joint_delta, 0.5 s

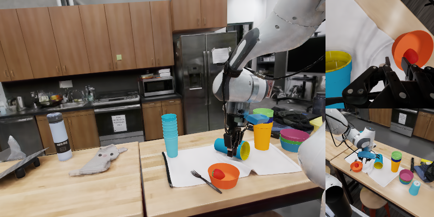R joints -2 -9 -2 -149 15 133 -44, 398 12 93, -10 21 -97, -48 85 23, 31. Camera -207 435 494, 94 -23 -25, -27 -96 -10

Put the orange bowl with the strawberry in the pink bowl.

R500506504512500480502501
